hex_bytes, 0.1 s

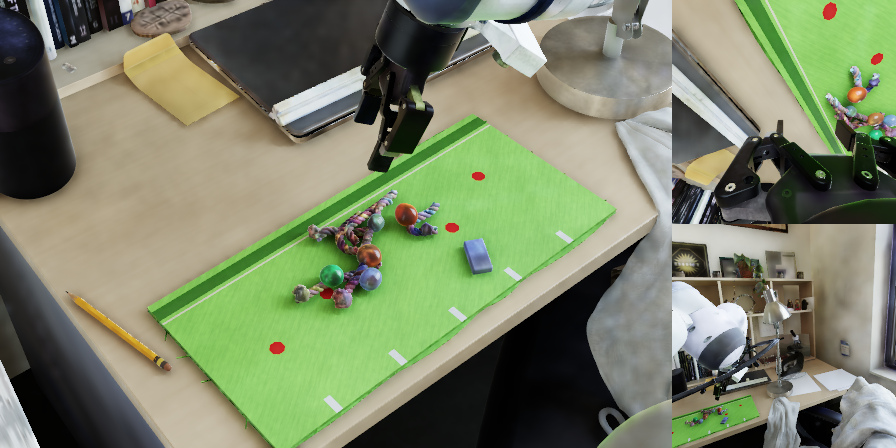R 29 639 744, -32 95 -5, 16 1 -99, 70. Camera 701, -1 71 70, 100 1 0

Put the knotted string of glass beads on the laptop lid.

7CC8728177B57FF74F280
